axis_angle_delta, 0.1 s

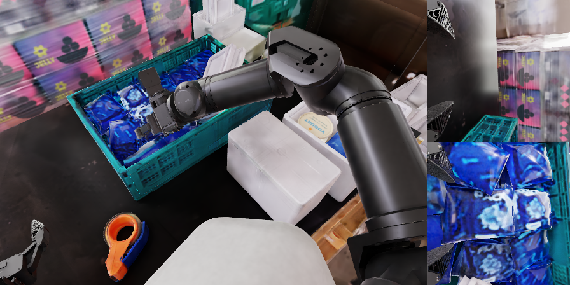R 669 -211 134, 58 -8 -81, -14 -99 -1, 92. L 592 237 154, 95 -13 -27, -14 -99 -1, 92. Camera 105 -3 804, 48 -37 -79, -61 -79 0

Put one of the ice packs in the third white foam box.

right position: 0.9 -0.2 -1.4; rotation: -0.70 -0.20 0.69 0.2
